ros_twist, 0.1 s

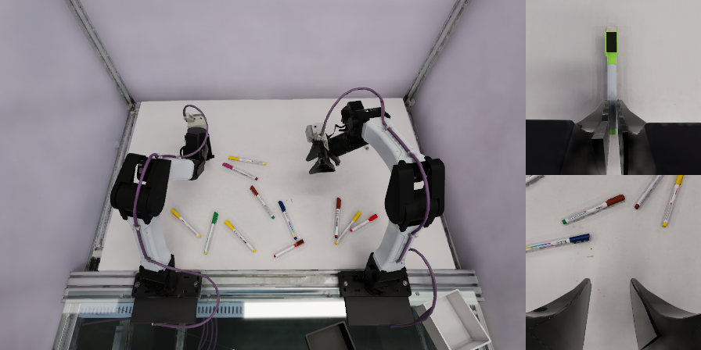R 328 -126 160, -9 84 -54, 99 14 4, 42. L 478 238 41, 84 8 -53, 10 -100 1, 8. Camera -171 6 960, 50 1 -87, 0 -100 -2

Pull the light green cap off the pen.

right_twist: {linear: {x: 0.004, y: 0.027, z: -0.020}, angular: {x: 0.00, y: 0.00, z: 0.00}}
right_gripper: {position: 0.042}
left_twist: {linear: {x: -0.130, y: -0.173, z: 0.028}, angular: {x: 0.18, y: 0.37, z: -1.22}}
left_gripper: {position: 0.000}
